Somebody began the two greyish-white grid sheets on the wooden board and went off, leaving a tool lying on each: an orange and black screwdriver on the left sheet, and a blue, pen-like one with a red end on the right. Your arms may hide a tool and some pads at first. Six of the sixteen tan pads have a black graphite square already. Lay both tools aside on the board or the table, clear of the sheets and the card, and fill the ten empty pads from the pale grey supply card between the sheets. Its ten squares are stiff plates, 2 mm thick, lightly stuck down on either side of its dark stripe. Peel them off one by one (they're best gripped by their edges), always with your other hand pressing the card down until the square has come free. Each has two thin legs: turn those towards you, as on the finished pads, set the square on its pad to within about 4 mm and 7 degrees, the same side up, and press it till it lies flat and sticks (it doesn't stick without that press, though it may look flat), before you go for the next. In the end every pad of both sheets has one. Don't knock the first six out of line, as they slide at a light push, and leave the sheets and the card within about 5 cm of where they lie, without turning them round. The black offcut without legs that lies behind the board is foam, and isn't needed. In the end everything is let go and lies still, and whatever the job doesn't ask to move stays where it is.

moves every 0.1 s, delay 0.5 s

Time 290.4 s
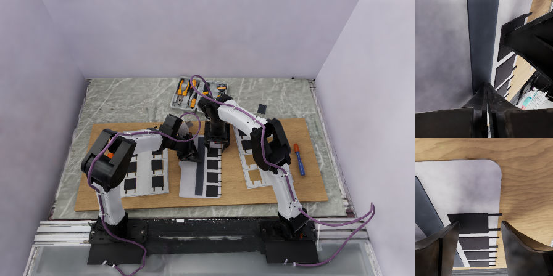C560 R515736373502600498600498494050 L500735363572569511569428504000

R493493499501500503500 L495508498497498504500
R495494500 L495508498497499504500
R497494501 L495508498497498504500
R498494501 L495508498497498504500
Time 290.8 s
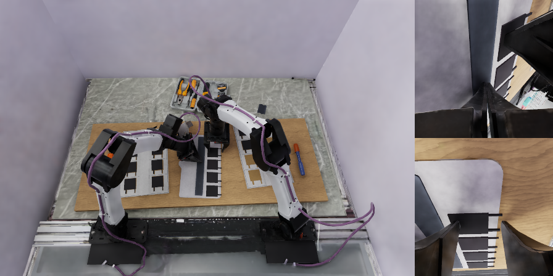C560 R515736373503600499600497496050 L500735363572569511569428504000

R499494501 L495508498497498504500
R502494502 L495508498497498504500
R504494502 L495508498497498504500
R504495502 L495508498497498504500
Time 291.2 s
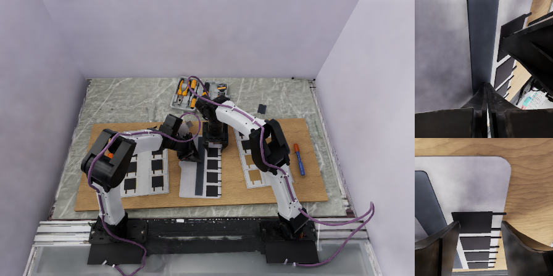C560 R514735372503600500600497498050 L500735363572569511569428504000

R505496502 L495508498497498504500
R505499502 L495508498497498504500
R505501501 L495508498497498504500
R504501500 L495508498497498504500
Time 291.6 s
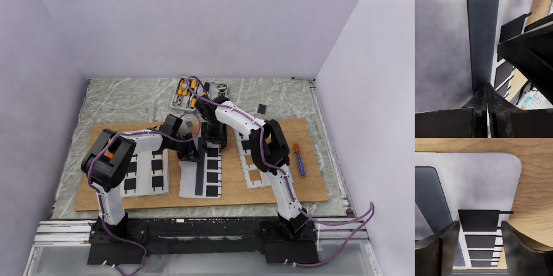C560 R512735372500600500600500498050 L500735363572569511569428504000

R503501500 L495508498497498504500
R502501500 L495508498497498504500
R502501501 L495508498497498504500
R502502500 L495508498497498504500
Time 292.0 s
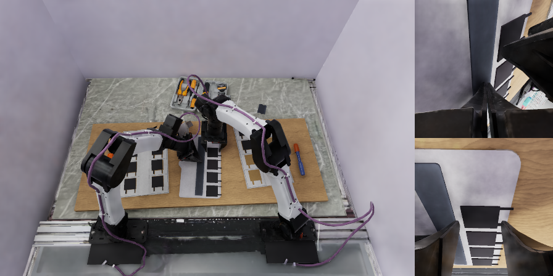C560 R512734372499600501600501498050 L500735363572569511569428504000

R502502500 L495508498497498504500
R502502500 L495508498497498504500
R501502500 L495508498497499504500
R501502500 L495508498497498504500
L495508498497498504500
L495508498497498504500
L495508498497498504500
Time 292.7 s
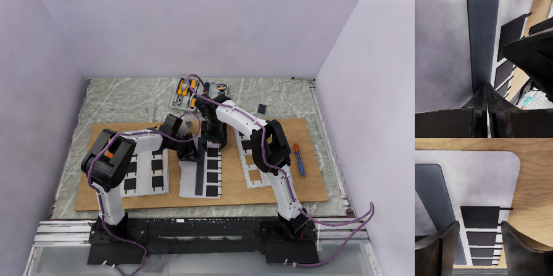C560 R512734372499600501600501498050 L500735363572569511569428504000

R498504498 L495508498497498504500
R497506496499500499500 L495508498497498504500
R497506496 L495508498497498504500
R498509496 L495508498497498504500
R499511496498500498500 L495508498497498504500
R500514496497499498500 L495508498497498504500
R501517494496499497500 L495508498497499504500
R501517495496499497500 L495508498497498504500
R501517495496499497500 L495508498497498504500
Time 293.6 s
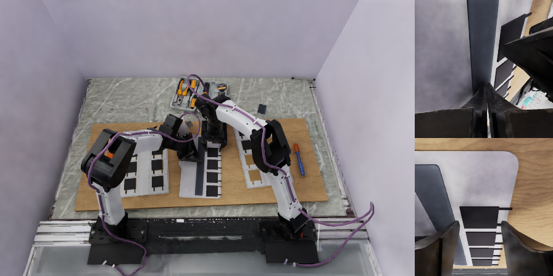C560 R512734372500600501600500497050 L500735363572569511569428504000

R500515495497499498500 L495508498497498504500
R500513496497499498500 L495508498497498504500
R500512496497499498500 L495508498497498504500
R500512496497499498500 L495508498497498504500
R499508497 L495508498497498504500
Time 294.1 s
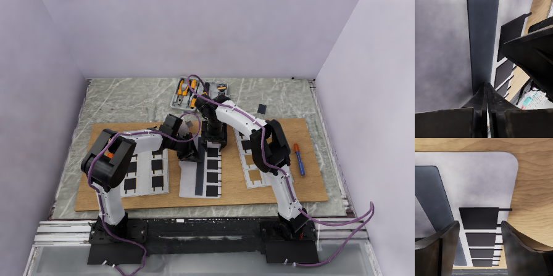C560 R512734372500600501600500497050 L500735363572569511569428504000

R499506497 L495508498497498504500
R499506497 L495508498497498504500
R499506497 L495508498497498504500
R500506497 L495508498497498504500
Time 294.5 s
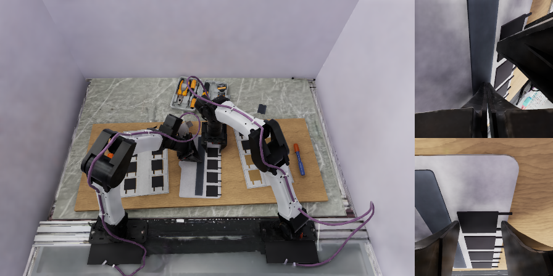C560 R512736372501600499600499497050 L500735363572569511569428504000

R500506497 L495508498497498504500
R500506497 L495508498497498504500
R500505496 L495508498497498504500
R500505496 L495508498497498504500
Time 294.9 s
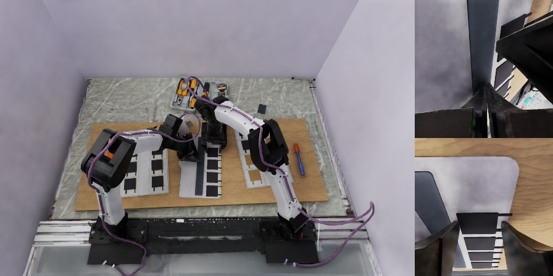C560 R512736372502600499600498497050 L500735363572569511569428504000

R500505496 L495508498497498504500
R500505496 L495508498497498504500
R500506496499500499506 L495508498497498504500
R500507496499500499506 L495508498497498504500
R500507496498500499505 L495508498497498504500
R499507496 L495508498497499504500
R498507496 L495508498497498504500
R498507496 L495508498497498504500
R498507496 L495508498497499504500
R498507496 L495508498497498504500
R498507496 L495508498497498504500
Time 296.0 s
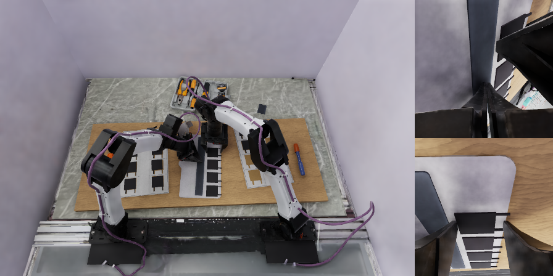C560 R513736372503600499600497497055 L500735363572569511569428504000

R498507496 L495508498497498504500
R498507496 L495508498497498504500
R498507496 L495508498497498504500
R498507496 L495508498497498504500
R498507496 L495508498497498504500
R498507496 L495508498497498504500
R496495498501499502500 L495508498497499504500
R494484500504499505500 L495508498497498504500
R494484500504499505500 L495508498497498504500
R494484500504499504500 L495508498497498504500
R494489499503499504500 L495508498497498504500
R495493499502499503500 L495508498497498504500
R495496498501499503500 L495508498497499504500
R495497498 L495508498497499504500
R496499497500499502500 L495508498497498504500
R496502497 L495508498497498504500
R496504497499499501500 L495508498497498504500
R497507496 L495508498497499504500
R497506496 L495508498497498504500
R497506496 L495508498497498504500
R497506496 L495508498497498504500
R497506496 L495508498497498504500
R497506496 L495508498497499504500
R497506496 L495508498497498504500
R497506496 L495508498497498504500
R497506496 L495508498497498504500
R497506496 L495508498497499504500
R497506496 L495508498497499504500
R497506496 L495508498497498504500
R497506496 L495508498497498504500
R497506496 L495508498497498504500
R493488501503500504500 L495508498497498504500
R490470505507499507500 L495508498497498504500
R490469505508499508500 L495508498497498504500
R490469505508499508500 L495508498497498504500
R492474504506500507500 L495508498497499504500
R495478504505500505500 L495508498497498504500
R497481503504501505500 L495508498497498504500
R498483503503501504500 L495508498497498504500
R498483503503501504500 L495508498497498504500
R498486502502501503500 L495508498497498504500
R499489501502501503500 L495508498497498504500
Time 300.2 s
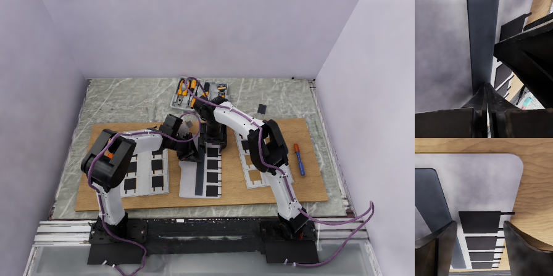C560 R512736372502600500600498498056 L500735363572569511569428504000

R499490500 L495508498497498504500
R500490500 L495508498497498504500
R499490500 L495508498497499504500
R499490500 L495508498497498504500
R500490500 L495508498497498504500
R500490500 L495508498497498504500
R499490500 L495508498497498504500
R499490500 L495508498497499504500
R499490500 L495508498497498504500
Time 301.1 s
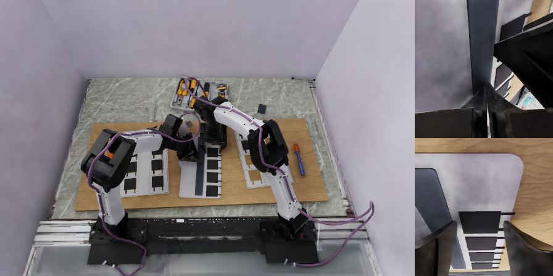C560 R512736372502600500600498498056 L500735363572569511569428504000

R500490500 L495508498497498504500
R499491501 L495508498497498504500
R499491502 L495508498497498504500
R500491503 L495508498497498504500
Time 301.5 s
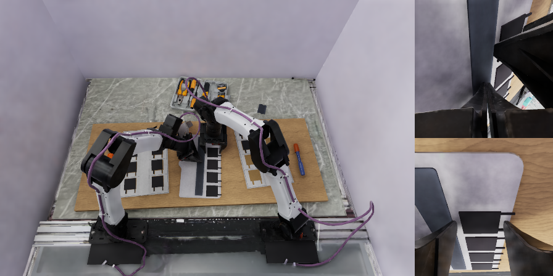C560 R512736372501600501600499498056 L500735363572569511569428504000

R500493503 L495508498497498504500
R500495503 L495508498497498504500
R500497503 L495508498497498504500
R500499503 L495508498497498504500
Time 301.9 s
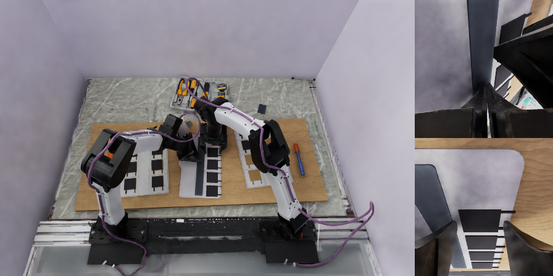C560 R512736371501600500600499498056 L500735363572569511569428504000

R500500502 L495508498497498504500
R499500502 L495508498497498504500
R499500502 L495508498497498504500
R499500502 L495508498497498504500
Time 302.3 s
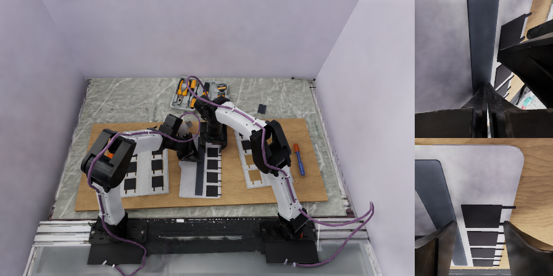C560 R511734371499600502600501498056 L500735363572569511569428504000

L495508498497498504500
L495508498497498504500
L495508498497498504500
L495508498497499504500
L495508498497498504500
L495508498497499504500
R502505498498500498494 L495508498497498504500
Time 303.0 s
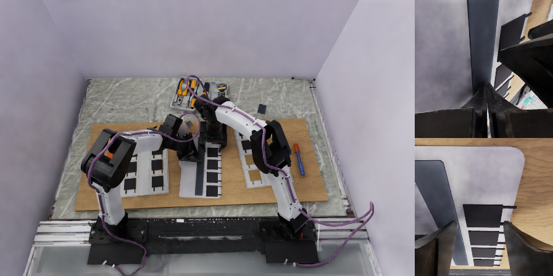C560 R511733372499600502600501498056 L500735363572569511569428504000

R503507497497500498494 L495508498497498504500
R503508497497500498500 L495508498497498504500
R504512496497500497500 L495508498497498504500
R504514495496499497500 L495508498497498504500
R504517494496499496500 L495508498497498504500
R505519494495500496500 L495508498497498504500
R505519494495500496500 L495508498497498504500
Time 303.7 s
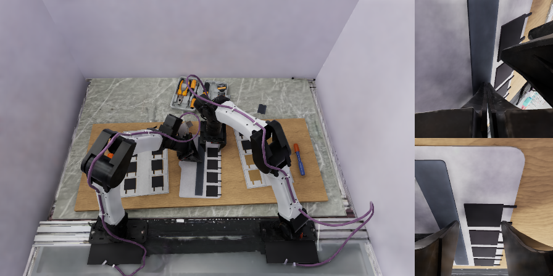C560 R511733372499600502600501498051 L500735363572569511569428504000

R505518495495500496500 L495508498497498504500
R505517495496500496500 L495508498497498504500
R504515495496500497500 L495508498497499504500
R504514496496500497500 L495508498497499504500
R504514496496500497500 L495508498497498504500
R504513496497500497500 L495508498497498504500
R503508497498499498500 L495508498497498504500
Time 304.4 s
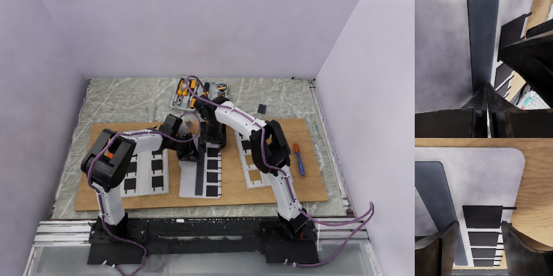C560 R511734372500600501600500498051 L500735363572569511569428504000

R502506497 L495508498497499504500
R503506497 L495508498497499504500
R503506497 L495508498497498504500
R503506498 L495508498497498504500
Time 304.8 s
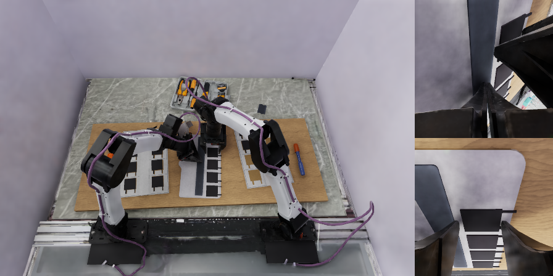C560 R511736371501600500600499498051 L500735363572569511569428504000

R503506498 L495508498497498504500
R502506498 L495508498497498504500
R502506497 L495508498497498504500
R502506497 L495508498497499504500
R503506498 L495508498497498504500
R503506498 L495508498497498504500
R503506498498500499485 L495508498497498504500
R503506498498500499485 L495508498497498504500
R502506497498500499489 L495508498497498504500
R501506497499500499493 L495508498497498504500
R500506497499500499493 L495508498497498504500
R501505498499500499493 L495508498497498504500
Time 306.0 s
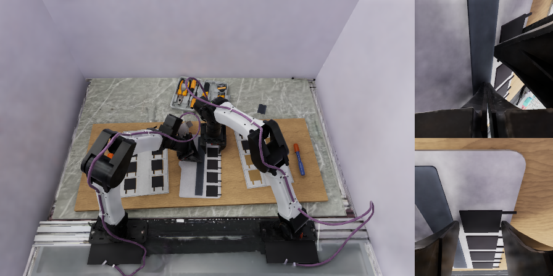C560 R511736371501600499600499498049 L500735363572569511569428504000

R499491502502500501490 L495508498497498504500
R495477506505499504490 L495508498497498504500
R495473506505499504490 L495508498497498504500
R495469507505499504490 L495508498497498504500
R496466506505499504490 L495508498497498504500
R496465506505499504490 L495508498497498504500
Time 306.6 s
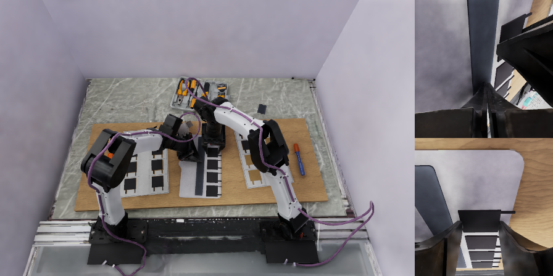C560 R512736371502600499600498498043 L500735363572569511569428504000

R497468504504499503490 L495508498497499504500
R497469504504499503490 L495508498497498504500
R506470506503506503490 L495508498497498504500
R516472507503514503490 L495508498497498504500
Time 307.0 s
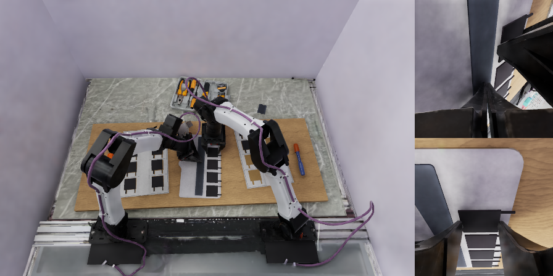C560 R512735371502600499600498498043 L500735363572569511569428504000

R529472509503519503490 L495508498497498504500
R540471512504523503490 L495508498497498504500
R535466514506520505490 L495508498497498504500
R532464518509519506490 L495508498497499504500
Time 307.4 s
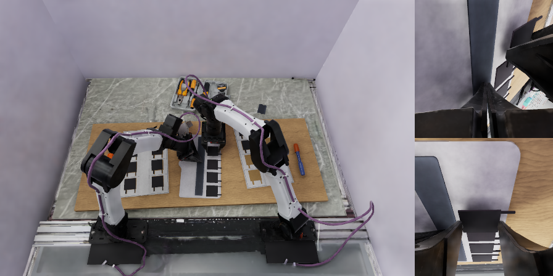C560 R512733371502600499600498498043 L500735363572569511569428504000

R531467518510517506490 L496508498497499504500
R534472517509517505490 L495508498497498504500
R537474519509517505490 L495508498497498504500
R540474521510518505490 L495508498497498504500
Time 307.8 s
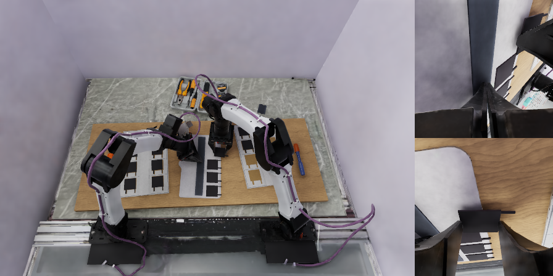C560 R521734371505600493598493483043 L500735363572569511569428504000

R541474521510518504490 L495508498497498504500
R540473521511517504490 L495508498497498504500
R540474521511517504490 L495508498497498504500
R538475520510516503490 L495508498497498504500
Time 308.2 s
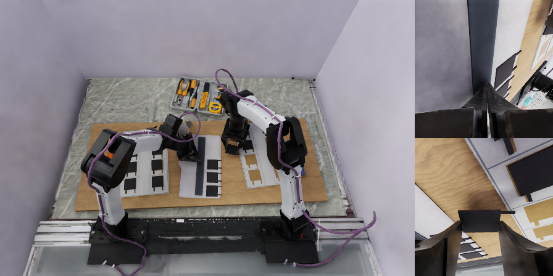C560 R534731372505600492594493467043 L500735363572569511569428504000

R539476520510518502490 L496508498497498504500
R540477520510520502490 L495508498497498504500
R531477517510517502490 L495508498497498504500
R530477516510518501490 L495508498497498504500
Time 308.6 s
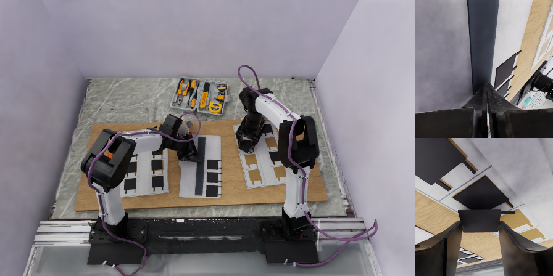C560 R550731376503600491585493448043 L500735363572569511569428504000

R528477516510520501490 L495508498497498504500
R526477515510523501490 L495508498497498504500
R525478514510526501490 L495508498497498504500
R519477513510527500490 L495508498497498504500
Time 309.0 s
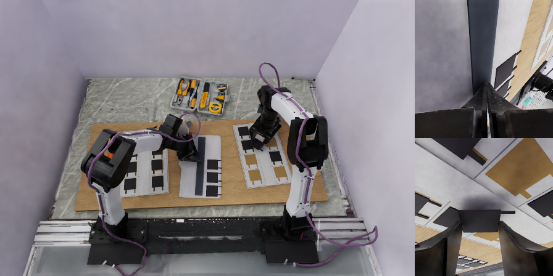C560 R561732379502600491576493436043 L500735363572569511569428504000

R513476513511527500490 L495508498497498504500
R508480512510524500490 L495508498497498504500
R506484511509521500490 L496508498497499504500
R507487511509518500490 L496508498497498504500
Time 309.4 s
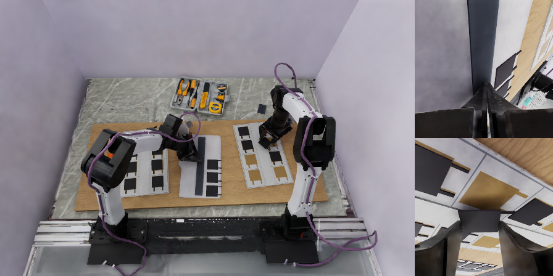C560 R570733381501600491563493422043 L500735363572569511569428504000

R506487511509516500490 L495508498497498504500
R505485512509512499490 L495508498497498504500
R506487510508513498490 L496508498497498504500
R507490510507514498490 L495508498497498504500
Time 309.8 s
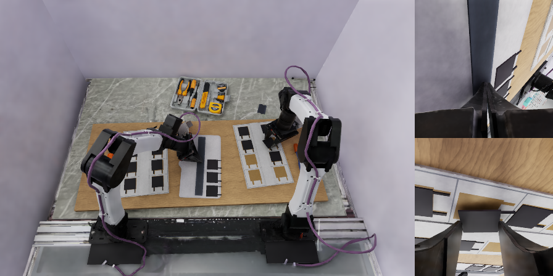C560 R574734381500600491543492410043 L500735363572569511569428504000

R508493510507517498490 L495508498497498504500
R509494511507516498490 L495508498497498504500
R509494512508513497490 L496508498497498504500
R510494513508509496490 L495508498497498504500
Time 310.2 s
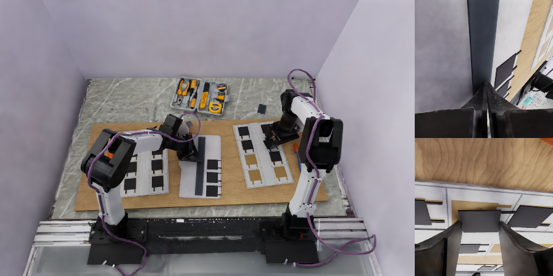C560 R574735380498600491532492406043 L500735363572569511569428504000

R510494513508506495490 L495508498497498504500
R510494514508505495490 L495508498497498504500
R510494514508505495490 L495508498497498504500
R510494514508505495490 L495508498497498504500
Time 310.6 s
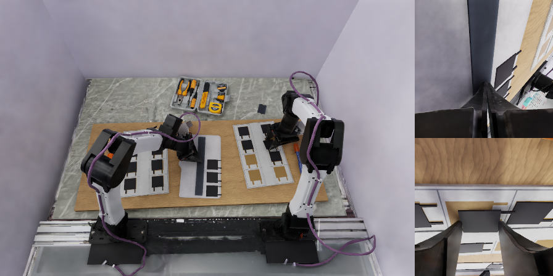C560 R574735380496599490522491403043 L500735363572569511569428504000

R510494514508505495490 L496508498497499504500
R510494514508505495490 L495508498497498504500
R510494514508505495490 L495508498497498504500
R510494514508505495490 L496508498497498504500
R510493514508504495490 L496508498497499504500
R510493514508504495490 L495508498497498504500
R510494514508504495490 L495508498497498504500
R509481515510505495490 L496508498497498504500
R507468517512504495490 L495508498497498504500
R505469517512503495490 L495508498497498504500
R499470512509502498490 L496508498497498504500
R495473509507500500490 L496508498497499504500
R493476507505500501490 L495508498497498504500
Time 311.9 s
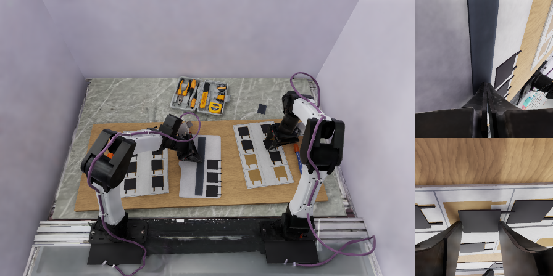C560 R574735379495599490518491402043 L500735363572569511569428504000

R494477507505499501490 L495508498497498504500
R493477507505499501490 L496508498497498504500
R495483505504498501490 L496508498497499504500
R497488504503498501490 L495508498497499504500
